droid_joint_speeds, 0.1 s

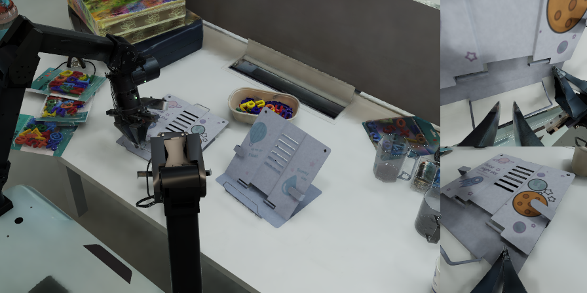R joints 47 116 52 33 5 3, 355 54 12, 64 55 -53, 65 -76 -1, 0. L joints -11 117 86 -63 22 -12, 336 154 40, -16 -36 -92, 3 -93 36, 17. Camera -370 -648 1054, 57 44 -70, 62 -79 1

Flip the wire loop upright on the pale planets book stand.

[0.01, 0.00, 0.00, 0.00, 0.01, -0.01, 1.00, 0.09, 0.05, 0.47, -0.44, -0.01, 0.10, 0.80]
